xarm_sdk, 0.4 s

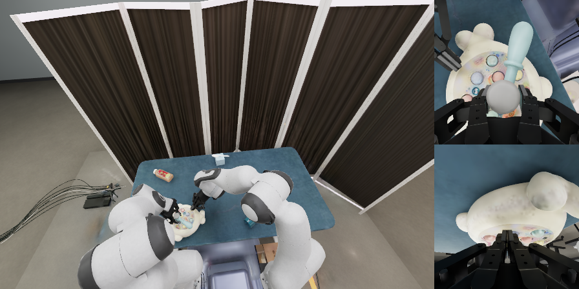R 357 218 80, -34 62 -71, -88 -47 0, 1. L 282 303 114, -9 -43 -90, -96 28 -4, 35. Camera -122 47 1149, 70 0 -72, -2 -100 -2
right.set_servo_cartesian([356.8, 218.2, 79.9, 179.7, 44.9, -62.0])
right.set_gripper_position(13)
left.set_servo_cartesian([282.1, 302.8, 113.5, -177.5, -26.2, -107.3])
left.set_gripper_position(351)

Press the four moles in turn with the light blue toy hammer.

right.set_servo_cartesian([358.0, 219.2, 71.7, 179.9, 44.8, -61.8])
right.set_gripper_position(3)
left.set_servo_cartesian([282.1, 302.6, 113.4, -177.5, -26.2, -107.3])
left.set_gripper_position(150)
